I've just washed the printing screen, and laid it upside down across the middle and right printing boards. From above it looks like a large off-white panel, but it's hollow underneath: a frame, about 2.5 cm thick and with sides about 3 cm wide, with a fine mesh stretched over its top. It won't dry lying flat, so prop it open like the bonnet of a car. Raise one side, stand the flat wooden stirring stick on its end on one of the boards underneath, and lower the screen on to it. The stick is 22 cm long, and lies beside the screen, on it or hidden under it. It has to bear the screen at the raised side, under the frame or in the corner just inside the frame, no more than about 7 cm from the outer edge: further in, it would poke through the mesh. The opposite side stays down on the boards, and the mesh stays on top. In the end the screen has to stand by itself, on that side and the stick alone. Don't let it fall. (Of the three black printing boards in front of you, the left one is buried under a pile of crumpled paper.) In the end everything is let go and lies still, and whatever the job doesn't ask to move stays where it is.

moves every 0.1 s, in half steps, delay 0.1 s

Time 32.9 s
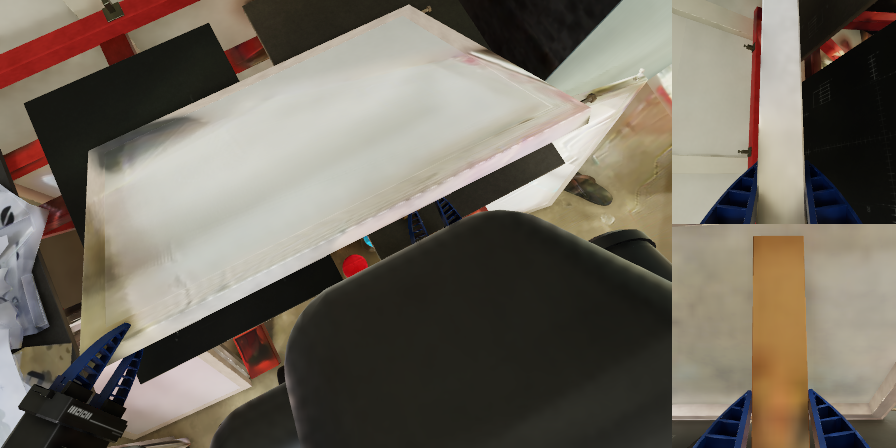C580 R535663291454454576585500552036e608644229 L440629241530541586525584452027e457591128

R500502500 L501506496
Re502500501 L500504497e503490500
Re502498501 Le499484502
R500500500 L501506496502500501490
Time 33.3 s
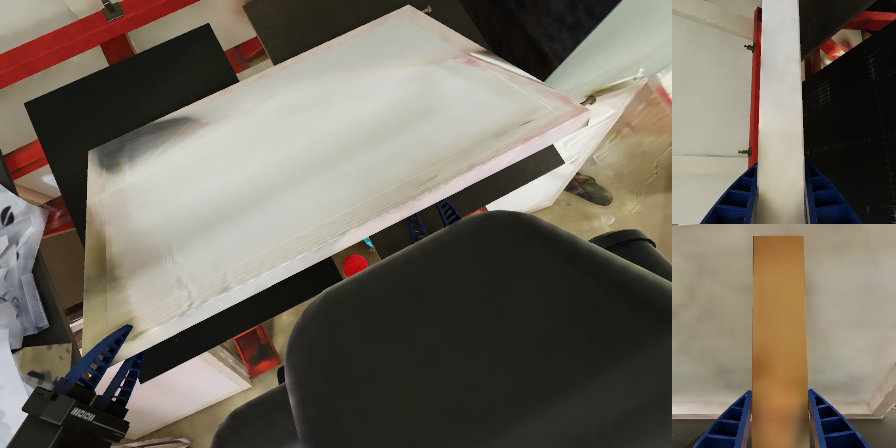C580 R535663291454454576585500552036e608644229 L440629240530540586525584452027e458588128

Re501498498 L501506496e503488500
Re501498498 L500504497e498480503
R502502501 L500506497
Re502500501 L500506497e502490501
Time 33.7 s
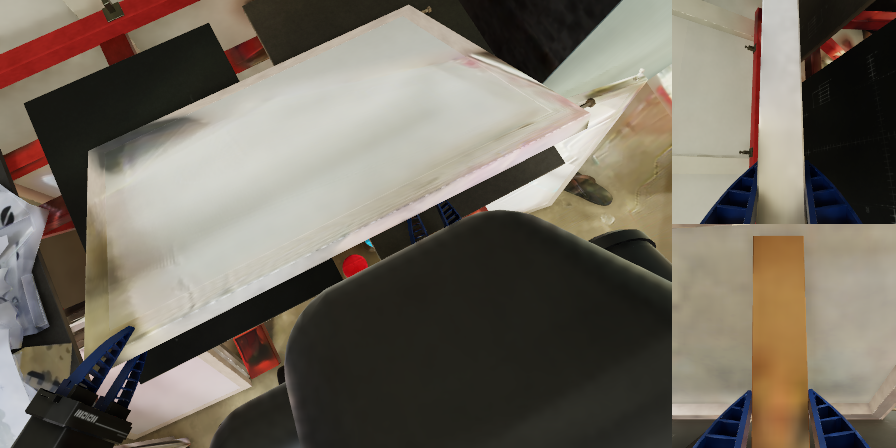C580 R535663291454454576585500552036e608644229 L440630240530540587525585453027e458585128

Re502500501 Le498482503
L501506496502500501490
R500502500e500500500 L501504496e502488501
L501506496
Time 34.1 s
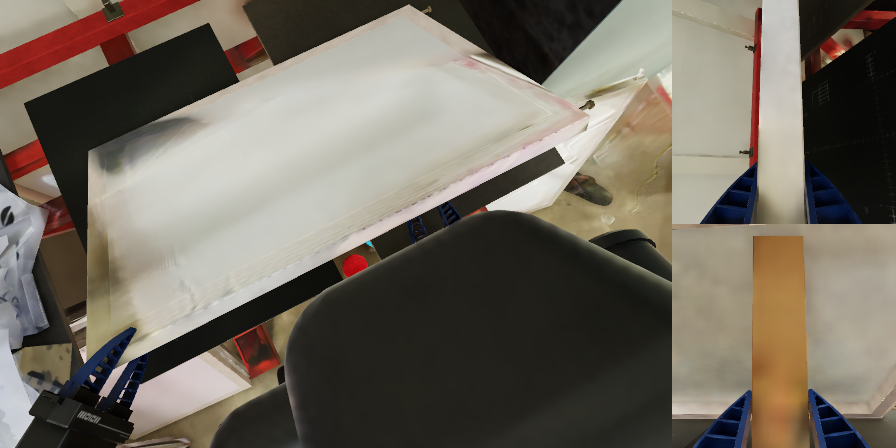C580 R535663291454454576585500552036e608644229 L441631239530539587524585453027e458583129

Re500500500 L500504497e499488502
L500506497502500501490
L500504497
hold
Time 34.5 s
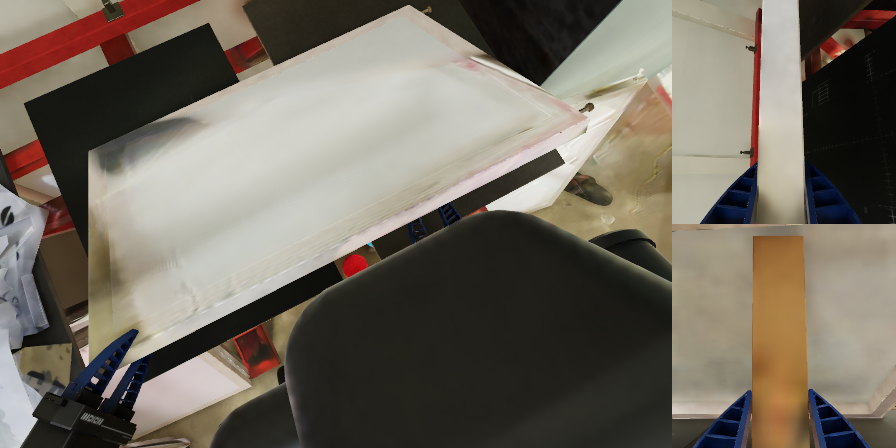C580 R535664291454454576585500552036e607644229 L441632239530539587524585454027e458582129

hold
hold
R498502499 L500502497
R500502497 L500504497
R502502497502500501490 L501506496502500501490
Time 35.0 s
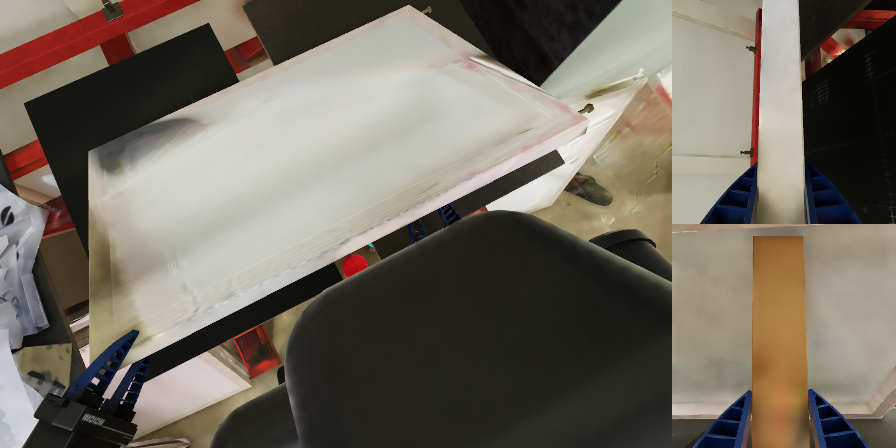C580 R535664291454454576585500552036e607644229 L441632239530538587524586454027e458582129

R502502497503500502490 L501508496
R501502496503500502490 L501508496
R501502496504500501490 L502506497502500501490
R501502496 L502508497
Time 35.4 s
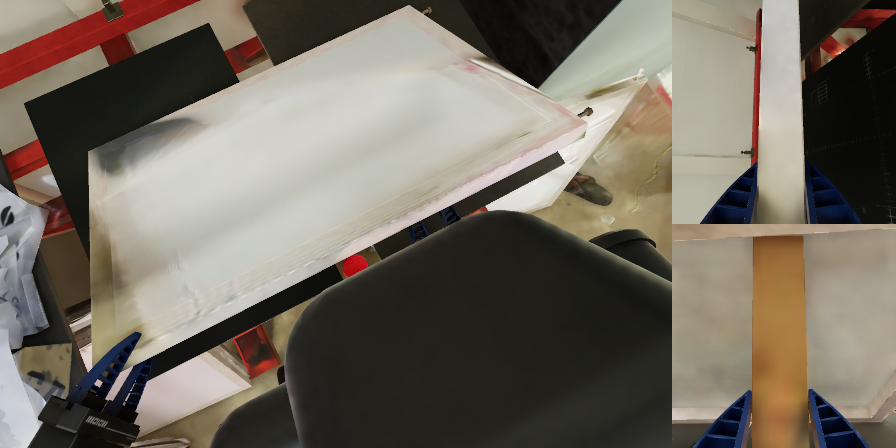C580 R535664291455451575585500552036e606645230 L441633238530538588523586455027e459583128

L501504498
L500502500502500501526
L500502500502500501526
L501500498500500500518
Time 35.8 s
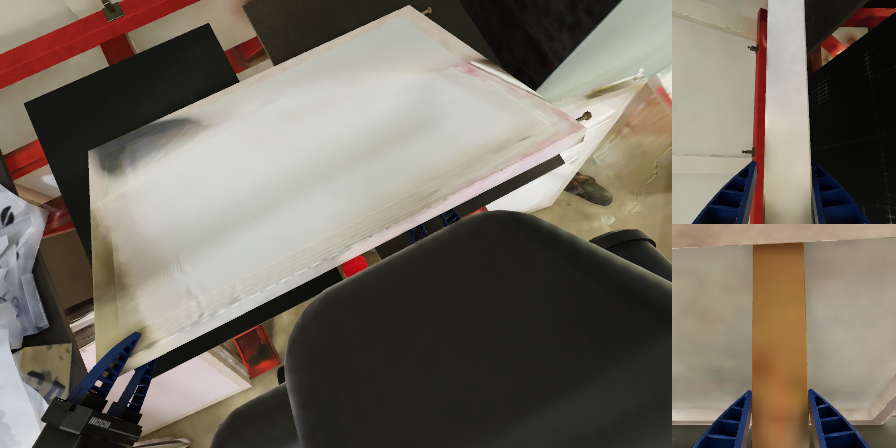C580 R535664290455450574585500552036e606646230 L441634238529537588523587456042e459584128

hold
hold
hold
hold
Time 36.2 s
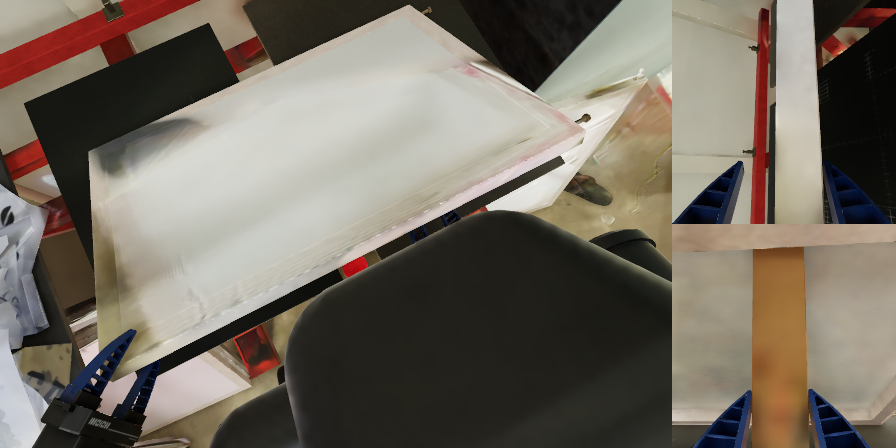C580 R535664290455450574585500552036e606646230 L441633238529537588523587456052e460584128

R500502500500500500529
R500502500500500500529
R500498500502500501520
hold
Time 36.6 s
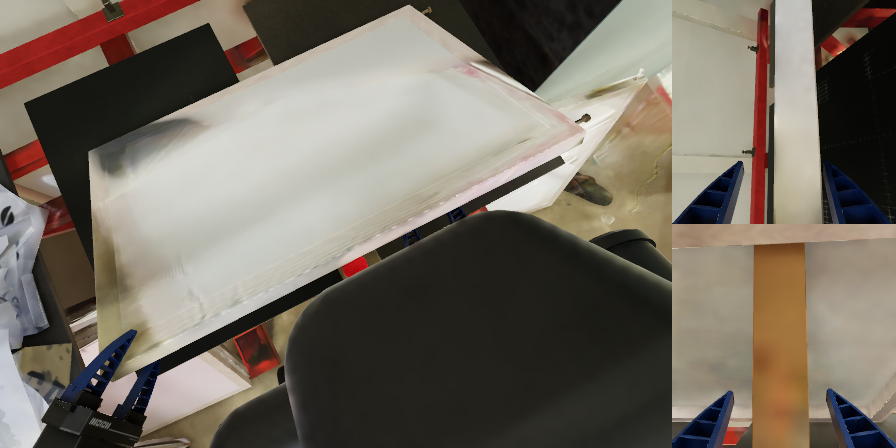C580 R535664290454451574585499552062e606646230 L441634238529537588523587456052e460584128

hold
hold
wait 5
R505500494500500500512 L494498491500500500516
R508500486500500500512 L489494482500500500516
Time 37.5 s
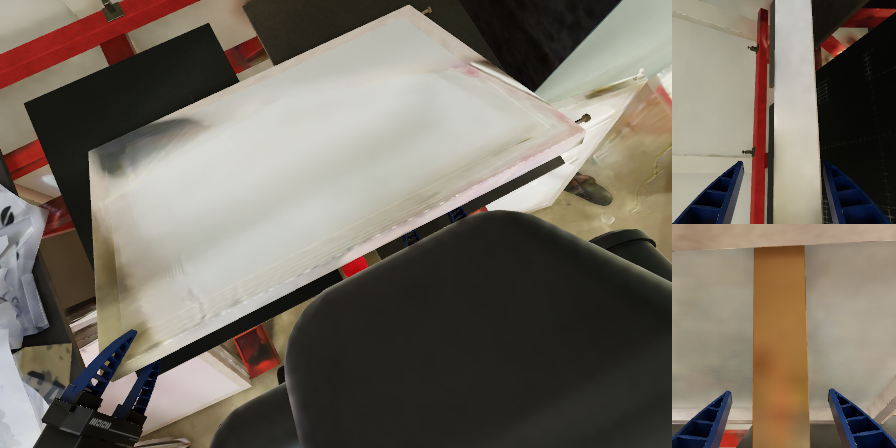C580 R536664290455450574585499552066e605646230 L441634237530537588523587456055e460584128

R512502481500500500507 L482490477500498500509
R512502481 L484490475
R510502480 L484492475
R510502480 L484492475
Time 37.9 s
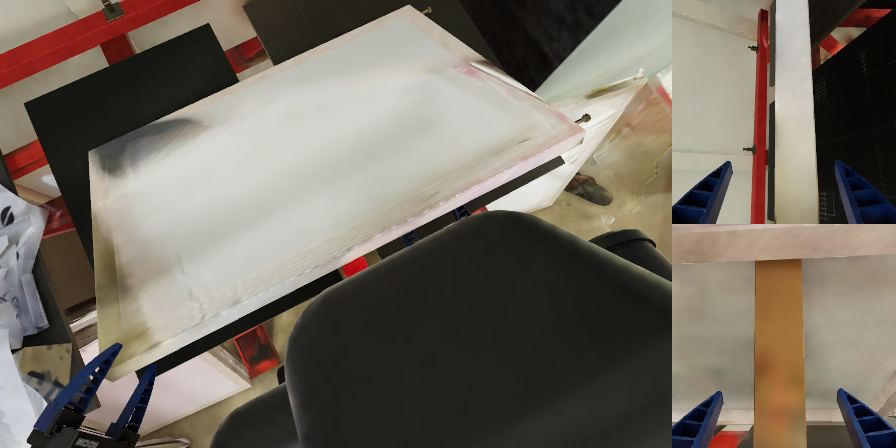C580 R538664287455449573585499552075e606645229 L439632232530537588523587456067e463583128

R512502481498500499505 L482492477500500500505
R512502484498500499505e501490478 L480492480500500500505
R512502487e500490477 L480492483
R512502491 L484492485
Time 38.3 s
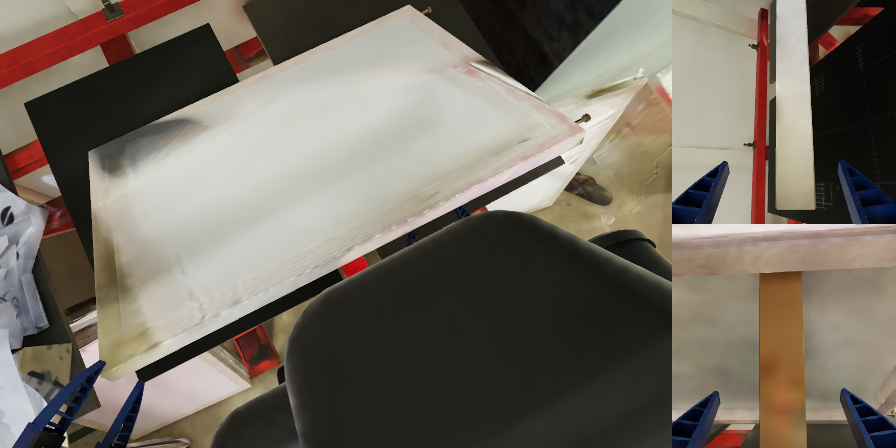C580 R540663283455449573585500552079e606644226 L436630228530537588523587456072e464583128

R510500490 L485494486
R510500490 L485496486e504510498
R509500492 L487496488e504510498
R506502492 L489494492
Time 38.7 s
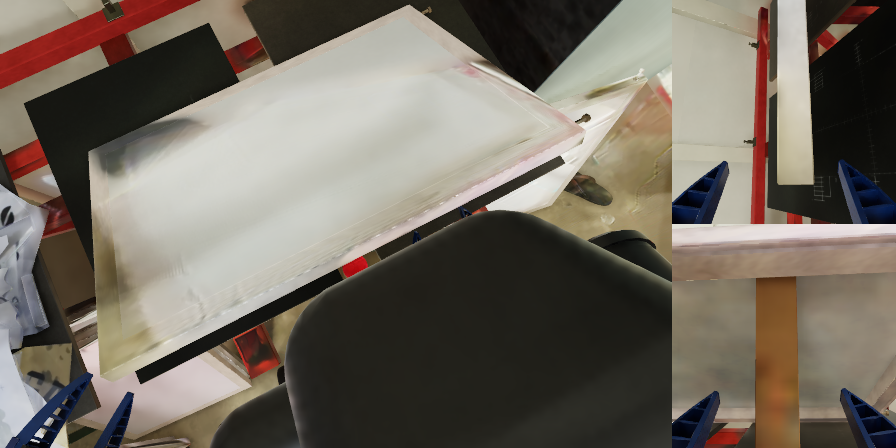C580 R541663282455450574586499552079e607643224 L433629225530537588523586456072e464584128

R505500494498500499506 L490494493
R504498495498500499506e499492482 L489494494
R502498494e497492480 L489494494
R505498496 L491496496
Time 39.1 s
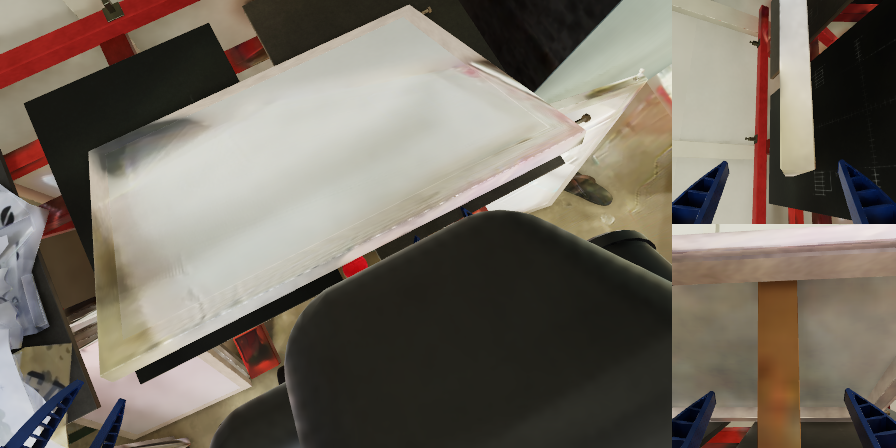C580 R542663281455450574585499552085e607642223 L431628223530537588523587456072e464584128

R504498498 L492496497
R504498498 L492496497
R502498497 L492496497
R502498497 L492496497
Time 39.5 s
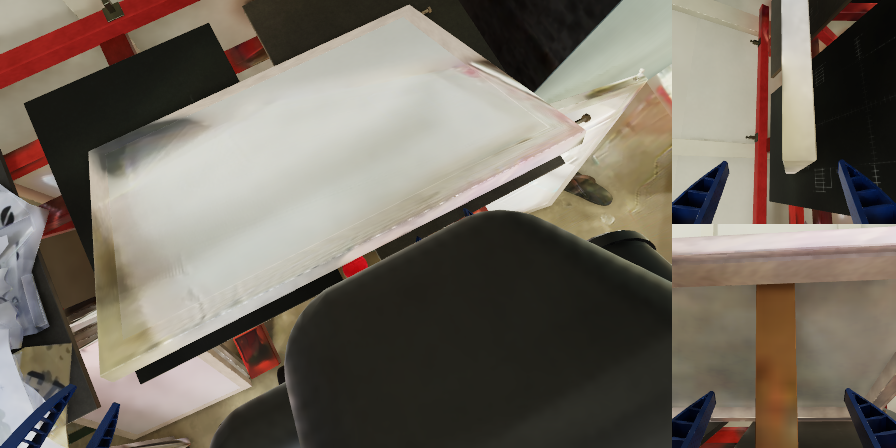C580 R543663280455450574586499552085e607641221 L430628222530537588523587456072e463584128

R502498497 L494496498
R502498497e495496486 L494496498
R502496497e496494485 L492496497
R506498499 L492496497
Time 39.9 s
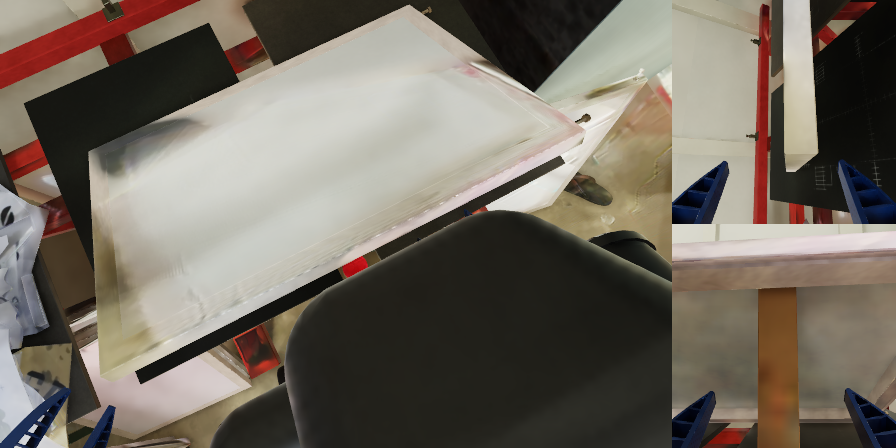C580 R543662280455450574585499552085e607641220 L429627221530537588523587456072e463584128

L494496498
R501500498 L494496498
R502498497 L492496497
R502498497 L494496498
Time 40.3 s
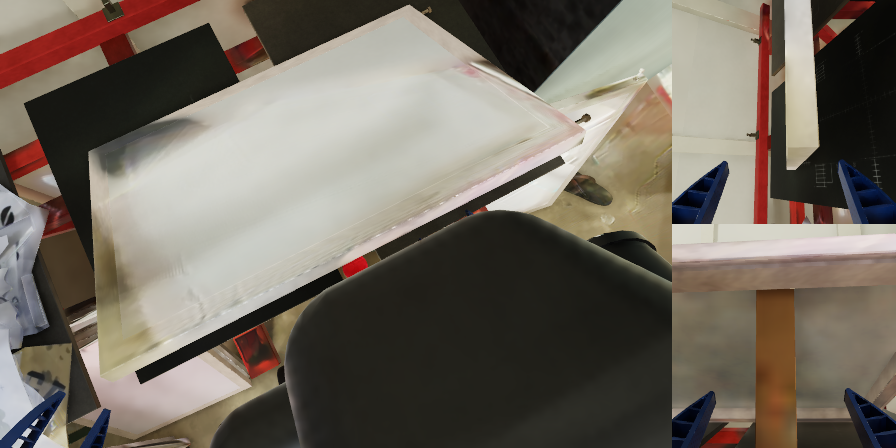C580 R543662279455450574586499552085e607640219 L428627221530537588523587456072e462584128

L496496499
hold
hold
hold
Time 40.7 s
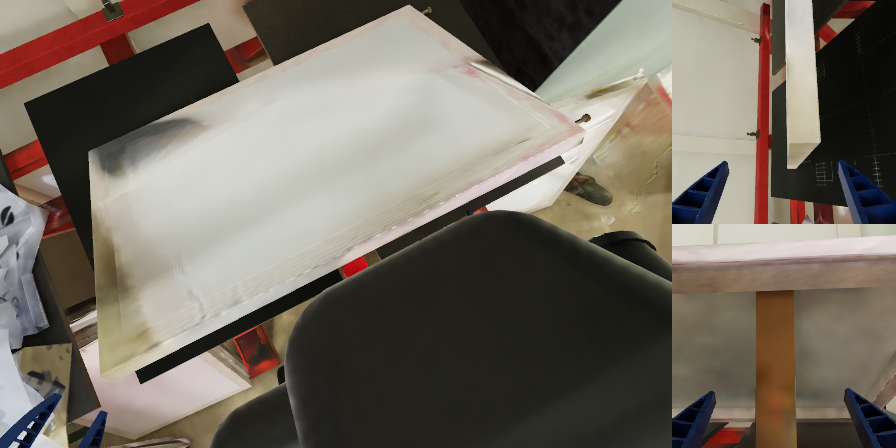C580 R544662279455450574586499552085e607640219 L427626220530537588523587456072e462584128

hold
hold
hold
hold
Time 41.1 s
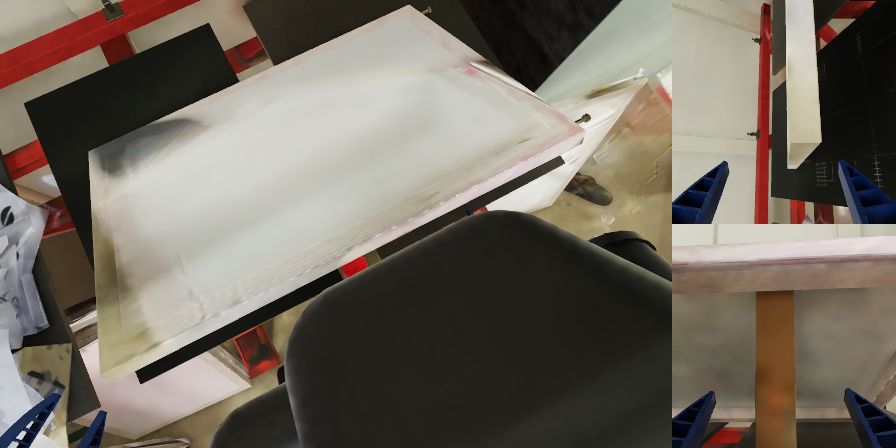C580 R544662279455450574586499552085e607640219 L427626220530537588523587456072e462584128

hold
hold
hold
hold
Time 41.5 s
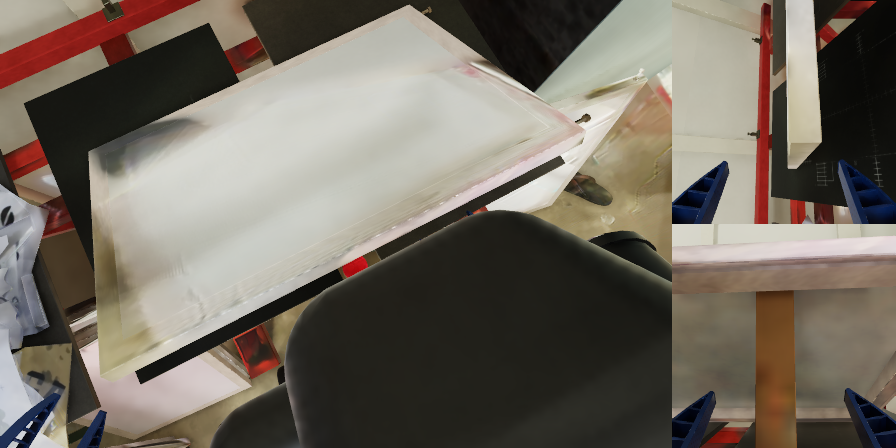C580 R544662279455450574586499552085e607640219 L427626220530537588523587456072e462584128

hold
hold
hold
hold
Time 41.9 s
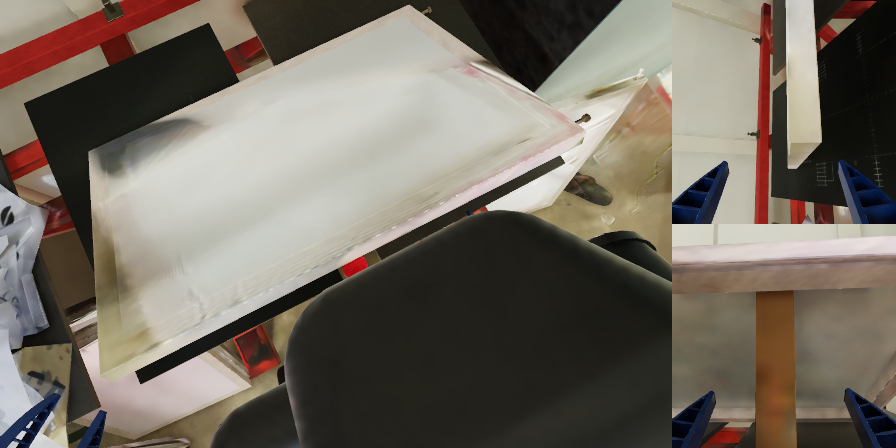C580 R544662279455450574586499552085e607640219 L427626220530537588523587456072e462584128

done
